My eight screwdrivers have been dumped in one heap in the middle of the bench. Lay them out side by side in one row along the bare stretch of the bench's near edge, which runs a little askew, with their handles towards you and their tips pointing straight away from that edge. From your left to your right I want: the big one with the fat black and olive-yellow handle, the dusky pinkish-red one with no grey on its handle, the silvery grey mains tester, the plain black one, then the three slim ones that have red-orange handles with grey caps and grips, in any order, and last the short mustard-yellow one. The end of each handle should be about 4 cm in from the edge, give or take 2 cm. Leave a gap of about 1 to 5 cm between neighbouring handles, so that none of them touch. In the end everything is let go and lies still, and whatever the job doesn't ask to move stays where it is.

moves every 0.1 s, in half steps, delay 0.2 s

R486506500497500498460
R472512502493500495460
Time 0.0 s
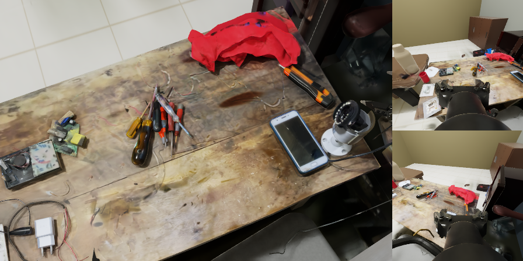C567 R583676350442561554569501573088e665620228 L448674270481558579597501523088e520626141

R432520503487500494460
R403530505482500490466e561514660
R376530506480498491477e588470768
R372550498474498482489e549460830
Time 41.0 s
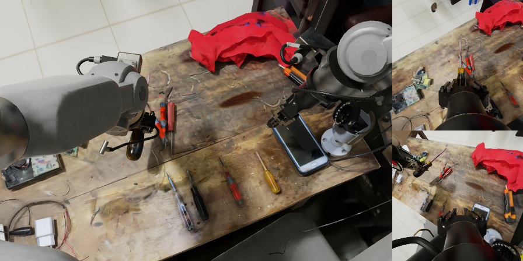C567 R537709344465594500566525571021e638589347 L467717342499597524600503492028e442574272

R391514523497536483500 L518536346502456494490
R385516524497536483500 L514546356491460489490e456556420
R383518527500538483500e364568505 L513552367483464486490e464560426
R386524527502540484500e370584487 L509552414487472491490
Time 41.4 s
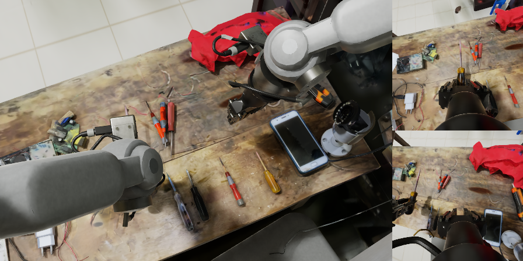C567 R516711346477597503584518552020e611595356 L466721316490595530597503523028e432579258

R383528520500540486500 L509550445490484493490
R395526524502536487500 L503542475495494497490
R403522527504534488500e385574448 L500534493
R438518525504526491500e427572451 L501522498
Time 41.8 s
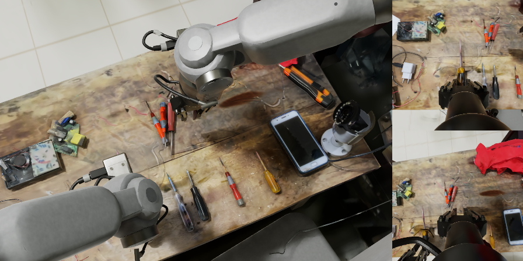C567 R491716350490599508596507527020e583608353 L467731300492598520592500539028e428588250

R463518508499518494500 L501516498
R488508511501510496500 L501508498500500500514e500512497
R497502505 L503506500500500500514e499510494
R505502503e504510498 L503502500500500500512
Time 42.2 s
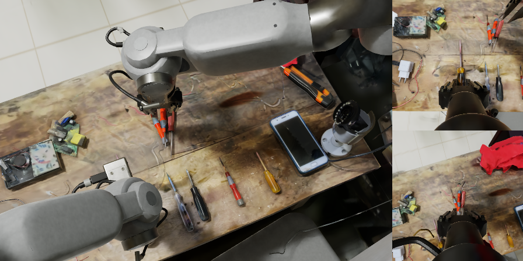C567 R479719353498599511599501512020e567617346 L467735300492598520592500540028e429590250

L502504497
L501504496
R502500504 L501502496
hold
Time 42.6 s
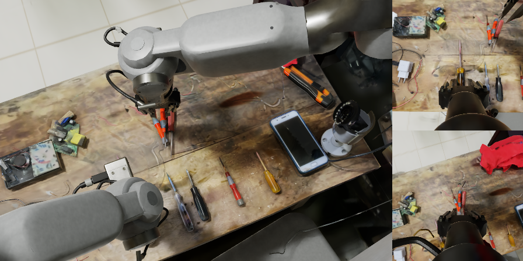C567 R479719353498599511599501511020e566618345 L468735300492598520592500540041e429591250

hold
hold
hold
hold
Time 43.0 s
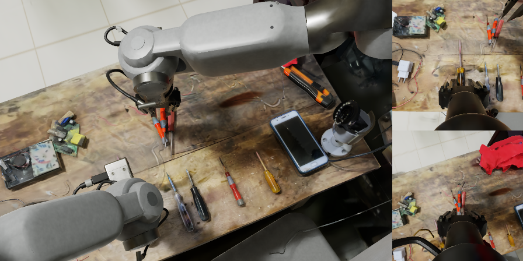C567 R479719353498599511599501511020e566618345 L467735300492598520592500540041e429591250

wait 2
R499514509 L500492500
R500528517 L500482500
R497542525 L500456500
R495550531e488538475 L498438499501504498500
R497546525e491542474 L498428499503512495500
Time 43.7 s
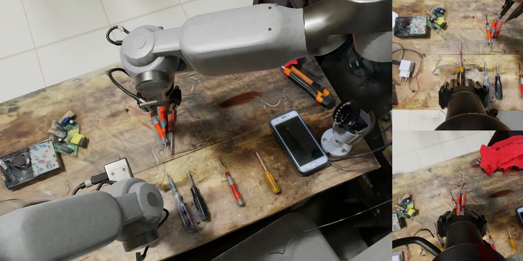C567 R479723356498599511599501511020e566620344 L468733299492598519592500540041e428589248

R499542509 L494426498505518493500e480454425
R494524501 L493448500503512495500e485474441
R496518499 L492460504509516491500
R496518499 L490458500512528489500
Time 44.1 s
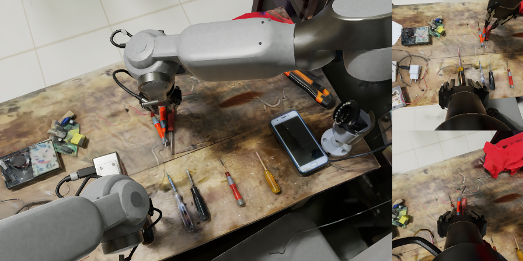C567 R479731361499599511599500511020e564626340 L467720297496598521595497532041e425581238

R497516498 L479460492511528491500
R497510498 L480466493511528491500
R495504497499500502480 L481474496513526492500
R495502497499500502480e500510493 L479482495512522494500
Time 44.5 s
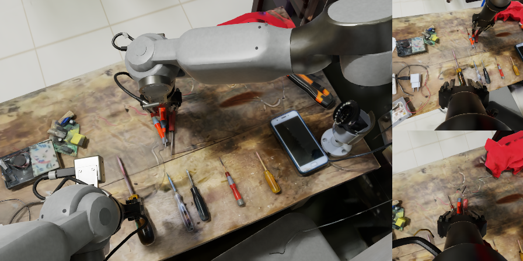C567 R479734361499599511599500511020e563627339 L465712297509596528599488511041e423575224

R497492498500500500486e502508497 L483488496508514496500
R498484496500500500486 L486492500504508498500
R495462497499500502486 L492494501
R496448499 L493498503
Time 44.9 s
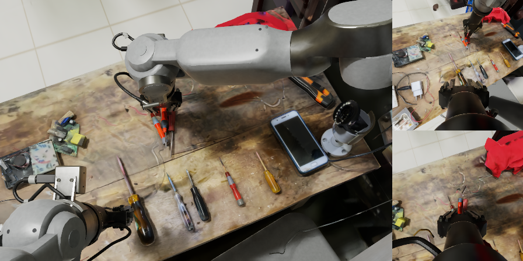C567 R479734361499599511599500511015e563628338 L463709296517593533598483496041e423573215

R493460500
R492468494
R496468495
R494466498
